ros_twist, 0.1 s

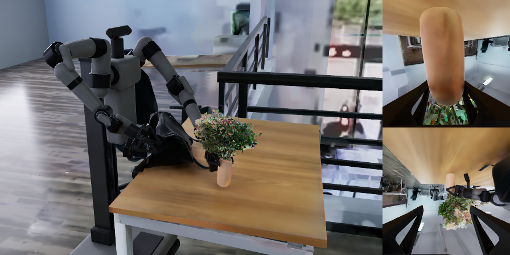R 319 -304 195, 81 22 -54, -27 96 0, 89. L 582 -204 123, 68 -71 -21, 72 69 1, 57. Camera 971 -1646 817, -33 88 -34, 94 35 0

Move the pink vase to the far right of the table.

right_twist: {linear: {x: 0.000, y: 0.000, z: 0.000}, angular: {x: 0.00, y: 0.00, z: 0.00}}
right_gripper: {position: 0.090}
left_twist: {linear: {x: 0.011, y: 0.008, z: -0.071}, angular: {x: 0.02, y: -0.03, z: 0.01}}
left_gripper: {position: 0.017}
